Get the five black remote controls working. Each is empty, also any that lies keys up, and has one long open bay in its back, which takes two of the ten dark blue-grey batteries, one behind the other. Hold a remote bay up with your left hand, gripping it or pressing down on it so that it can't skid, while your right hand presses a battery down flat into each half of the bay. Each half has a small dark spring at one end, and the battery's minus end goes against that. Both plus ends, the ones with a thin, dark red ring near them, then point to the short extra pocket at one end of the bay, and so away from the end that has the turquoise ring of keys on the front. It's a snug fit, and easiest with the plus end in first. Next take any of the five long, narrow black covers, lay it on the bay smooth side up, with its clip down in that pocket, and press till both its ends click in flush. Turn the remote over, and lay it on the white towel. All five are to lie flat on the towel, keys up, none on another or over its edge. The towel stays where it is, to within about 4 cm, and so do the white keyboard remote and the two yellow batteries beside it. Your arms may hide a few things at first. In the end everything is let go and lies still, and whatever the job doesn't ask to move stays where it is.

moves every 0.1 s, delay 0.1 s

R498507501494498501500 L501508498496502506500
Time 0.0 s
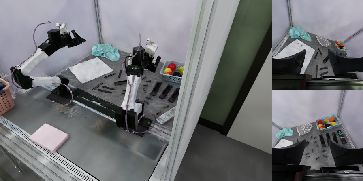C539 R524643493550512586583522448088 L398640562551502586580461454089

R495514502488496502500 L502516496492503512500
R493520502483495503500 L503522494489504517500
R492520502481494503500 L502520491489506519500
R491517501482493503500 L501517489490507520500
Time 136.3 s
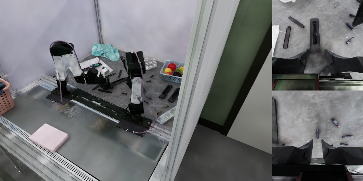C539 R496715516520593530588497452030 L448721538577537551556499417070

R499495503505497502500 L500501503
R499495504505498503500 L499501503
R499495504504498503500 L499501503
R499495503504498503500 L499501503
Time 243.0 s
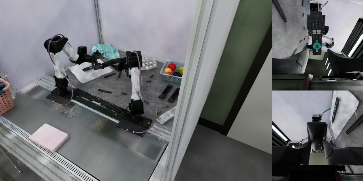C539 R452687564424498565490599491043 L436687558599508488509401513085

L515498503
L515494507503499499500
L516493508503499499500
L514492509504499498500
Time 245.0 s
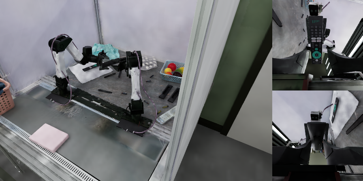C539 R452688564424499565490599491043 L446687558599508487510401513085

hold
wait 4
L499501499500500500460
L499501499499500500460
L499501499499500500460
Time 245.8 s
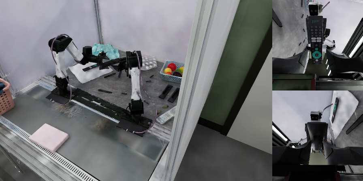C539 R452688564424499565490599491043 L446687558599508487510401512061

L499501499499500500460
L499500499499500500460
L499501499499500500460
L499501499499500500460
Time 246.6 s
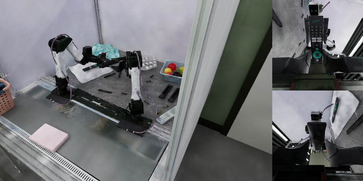C539 R452687564424498565490599491060 L446687558599509487510401513044

hold
hold
hold
R511501490 L486499503
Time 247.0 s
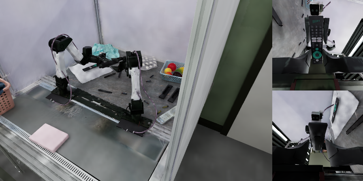C539 R452687564424498565490599491061 L446687557599509487510401513044

R523501480 L472499506
R525501478 L470499505
R533501473499499497500 L472499507507501504490
R534498472499498495500 L478498503513504508490
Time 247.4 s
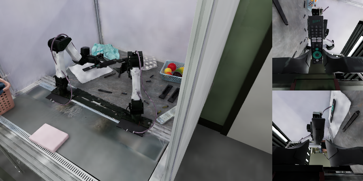C539 R458689561426500567491599490061 L440689560599509489511402516044

R527500473499497494500 L484496500514506508490
R530507474495497490500 L486496505516507509490
R531515475491497486500 L484502507516506511490
R528521475488497486500 L484505504513505511490
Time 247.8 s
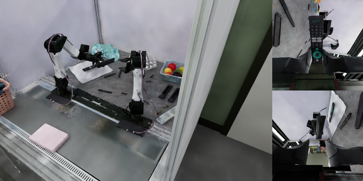C539 R469686557426503567498600493061 L436690562597519488519402503044

R533525474486498484500 L483506504514505512490
R533528472484497483500 L482508505515505513490
R529528474484496485500 L484505506514504512490
R532523474486496484500 L483505508515504512490
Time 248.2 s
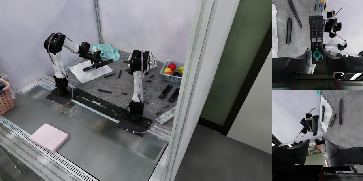C539 R478688553429518568512598487061 L433692564595529487528404491044

R532522472486496483500 L482509507514504514490
R527520472487496485500 L484508507512504512490
R530519471486497484500 L483507509513504513490
R533520469486497483500 L482508510514504513490
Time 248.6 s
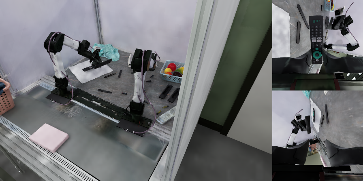C539 R491693548434538565531593478061 L429695568590542489539412474044

R530518472487498485500 L484506509512503512490
R533518471486498484500 L483506511513503513490
R534520469485498484500 L483506511514504514490
R529518472486498486500 L484504511513503512490
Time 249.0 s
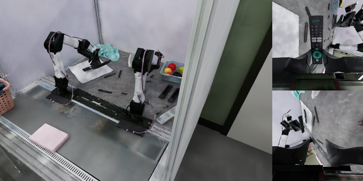C539 R501695544440551562544585472061 L425698570585552492546419464044

R533520471486499485500 L483503512514504513490
R534523470484499484500 L482504512515504513490
R530522472485499486500 L484501512514504512490
R534522473485500485500 L484501513515504512490
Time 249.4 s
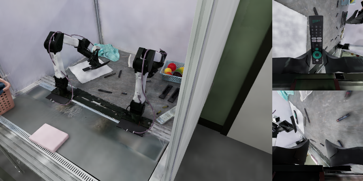C539 R513697539452567557560572466061 L421702574577563498555432452044

R535525472484500485500 L483500514516504513490
R531524473484500487500 L485498513515504512490
R534523473484500486500 L484496514516504512490
R536523472484500485500 L484495514517504513490
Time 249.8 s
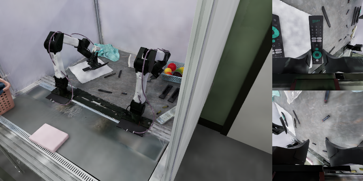C539 R524700534465578552572558461061 L416706577569572504561445443044

R532521474485500487500 L486493513517504511490
R535521473485501486500 L486493513518505512490
R537521473485501486500 L486492514520505512490
R533520475486501487500 L487493513518505511490
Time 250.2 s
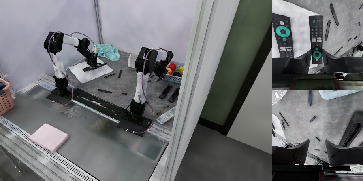C539 R535703529480587545580541456061 L412708581561579511565459436044

R536520475485501486500 L486495513519505512490
R534520475486501487500 L485498511517505512490
R533519476486501487500 L485499510516505512490
R523516480489501491500 L488496508513504509490
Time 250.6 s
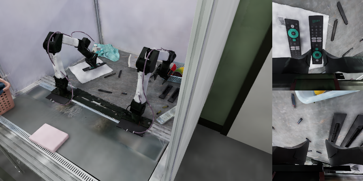C539 R546706525494592538585524453061 L409709584553582520566475429044

R520515482490501493500 L490494508513503508490
R517514486491501494500 L491493507512503506490
R517514486492501494500 L492492506511503506490
R516514487492502495500 L493491506510503505490
